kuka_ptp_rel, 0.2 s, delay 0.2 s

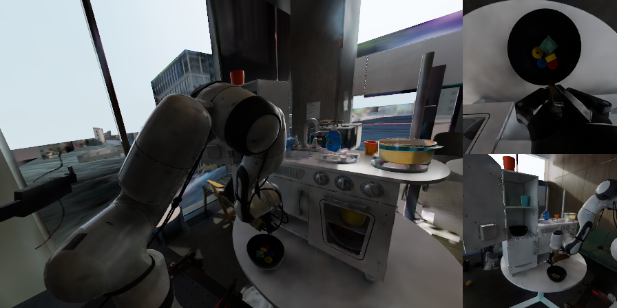R joints -53 38 37 -131 -86 157 75, 516 -78 101, 21 -13 -97, 32 95 -6, 0. Camera -75 -370 681, 75 61 -24, 60 -79 -11

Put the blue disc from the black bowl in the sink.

PTP_REL {A1 0.87, A2 -0.40, A3 -0.84, A4 -0.07, A5 -0.41, A6 0.47, A7 0.66}
GRIP(0.2)
